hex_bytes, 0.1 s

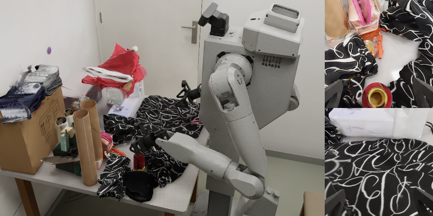R 91 1200 1831, -87 48 13, 15 0 99, 89. L -123 1172 1394, -60 61 51, 64 -1 76, 89. Camera 1323, 0 56 83, 100 0 0

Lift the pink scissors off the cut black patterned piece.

74C7EE77986A7AD7C50317FC8177DB7C87B484F03B
